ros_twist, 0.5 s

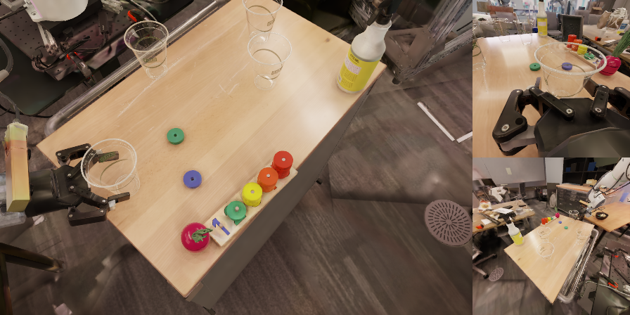R 581 -222 48, 40 87 -28, 91 -42 -1, 86. Camera 897 -267 601, -30 34 -89, 74 67 1

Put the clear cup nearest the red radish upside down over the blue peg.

twist: {linear: {x: 0.002, y: 0.000, z: -0.002}, angular: {x: -0.01, y: 0.00, z: 0.00}}
gripper: {position: 0.086}
